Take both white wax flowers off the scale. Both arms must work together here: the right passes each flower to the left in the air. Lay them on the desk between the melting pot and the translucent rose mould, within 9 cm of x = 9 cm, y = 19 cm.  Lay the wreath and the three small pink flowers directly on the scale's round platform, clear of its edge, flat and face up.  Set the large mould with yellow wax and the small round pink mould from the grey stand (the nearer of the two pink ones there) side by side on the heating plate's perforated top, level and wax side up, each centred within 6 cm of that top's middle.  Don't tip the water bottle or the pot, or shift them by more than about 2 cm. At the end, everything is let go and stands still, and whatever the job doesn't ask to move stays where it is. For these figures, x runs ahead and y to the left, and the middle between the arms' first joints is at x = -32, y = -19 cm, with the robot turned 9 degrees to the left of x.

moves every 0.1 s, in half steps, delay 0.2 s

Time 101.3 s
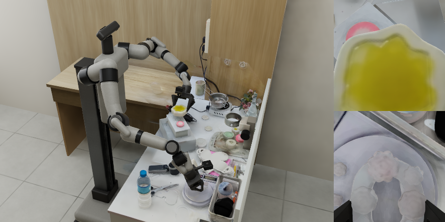C534 R541808539546588512525500403056e445738574 L517780660467571438412500548082e477721758

L497498499
hold
hold
hold
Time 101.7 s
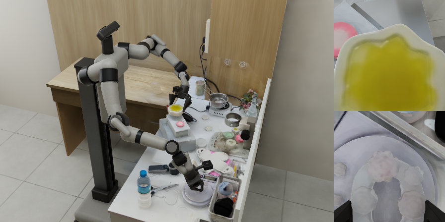C534 R541808539546588512525500403056e446738574 L515779660465572440413500550082e478719759

R503510501 L500508500
R503520503 L500518500
R507526506 L499526503
R512522509 L498526501
R511522507 L497526499
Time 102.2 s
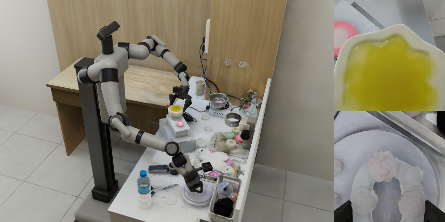C534 R540812539545588512525501403056e447738575 L516781661465572440413500550082e477721758

R512520504 L500526500
R512514504 L500522500e504504494
R515504505 L498516501e505498496
R516498503 L506508498
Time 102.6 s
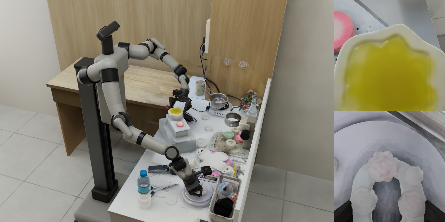C534 R540818540544589513524502403056e449739578 L514787661463571440414498551082e477724758

R511500502 L510506498
R510500503497498497517 L508504499497498499514
R508502504499498496517 L506506500500498500509
R510488505499498498513 L504494500500498500508e508482499
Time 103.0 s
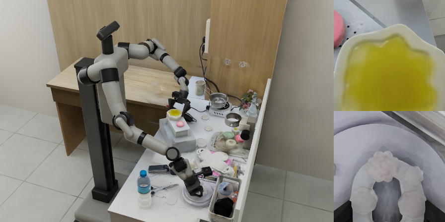C534 R541818539545588512525501403059e450739578 L514788661463571440414499551083e477724757

R509476507 L504480500e510468503
R507468506 L508472504
R505466502 L510472503
R498474501 L504472500
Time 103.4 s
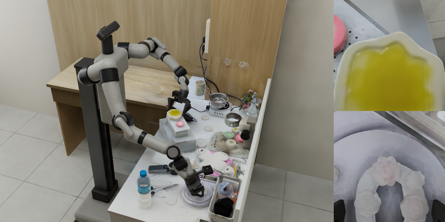C534 R543814541546588512525500403071e450739578 L514785660463570440414498551090e478721758

R498478505 L506470500
R500474506 L506470500
R501472504 L507472502
R501474504 L507474502e506458500
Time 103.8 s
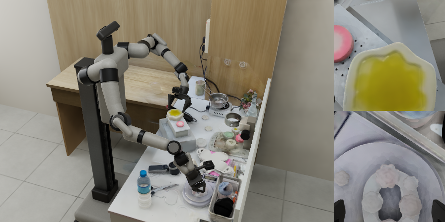C534 R543809541546588512525500403071e447738576 L514779660462570439414499552090e479715758

R502474506 L507472502e506456498
R505468507 L507470502
R503468508 L510470503
R501480504 L504482500
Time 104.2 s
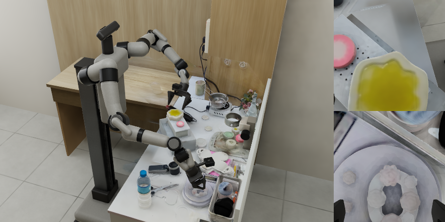C534 R543804542545588512525500403071e446737574 L514774660463570440414498551090e480709758

R503490501 L506492500
R503496503 L506500500
R503496503 L506500500
R503496503 L504500499
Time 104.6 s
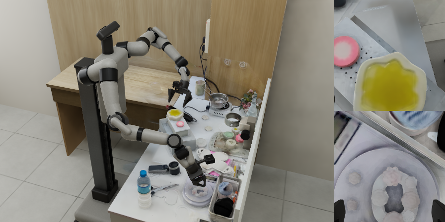C534 R543802542546588512525500403071e445737573 L515771661463571440414498551090e480706758

R503496503 L504500499
R503494503 L504500499
R503496501
hold
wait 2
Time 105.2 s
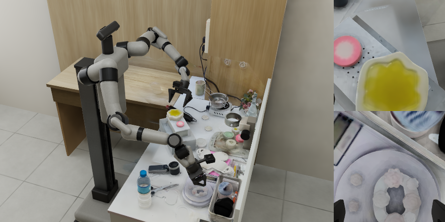C534 R543801542546588512525500403071e445737573 L515771660464571439414499550090e480706758

hold
hold
hold
hold
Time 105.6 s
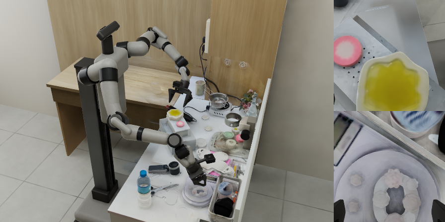C534 R543801542546588512525500403071e445737573 L515771660464571439414499550090e480706758

hold
hold
hold
hold
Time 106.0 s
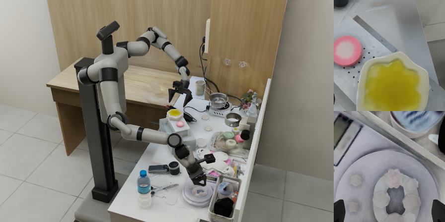C534 R543801542546588512525500403071e445737573 L515771660464571439414499550090e480706758

hold
hold
hold
hold
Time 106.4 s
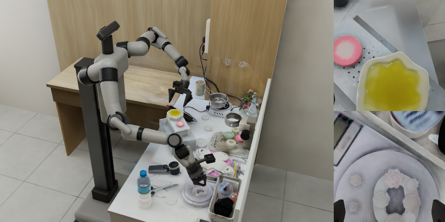C534 R543801542546588512525500403071e445737573 L515771660464571439414499550090e480706758

done
